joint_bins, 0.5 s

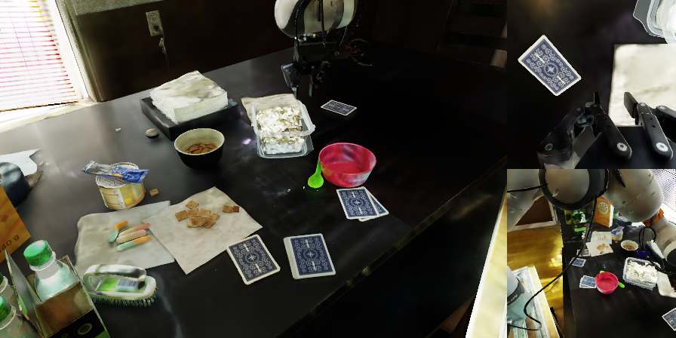R joints -17 51 -13 -85 13 140 9, 653 -351 47, 7 -7 -99, 68 73 0, 42. Camera 199 496 479, 49 -64 -59, -81 -59 -4

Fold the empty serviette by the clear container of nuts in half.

129 135 129 134 128 128 132 122
